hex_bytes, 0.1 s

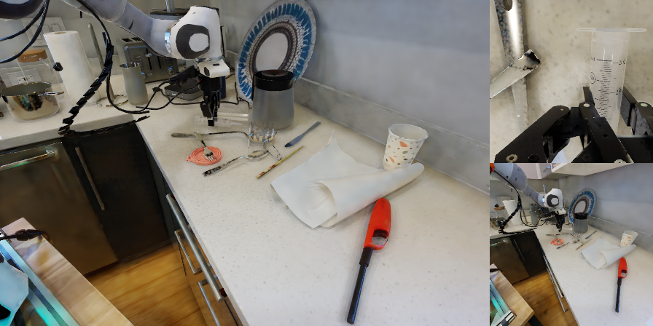R -121 389 843, -1 100 -1, 24 1 97, 30. Camera 414, -1 56 83, 100 2 0

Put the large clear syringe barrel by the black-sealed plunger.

7FF804804800800800FFC
